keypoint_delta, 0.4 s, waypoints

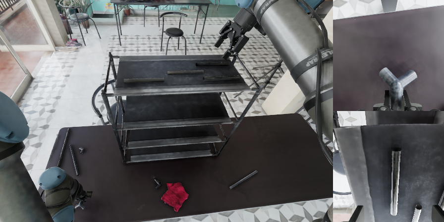R 237 335 622, -42 91 -6, 13 0 -99, 87. L -355 907 207, 1 100 0, -100 1 -1, 16. Camera 945, 4 75 66, 100 -6 0

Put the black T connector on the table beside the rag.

R499500501502502494502501503 L501477500514499500482500500
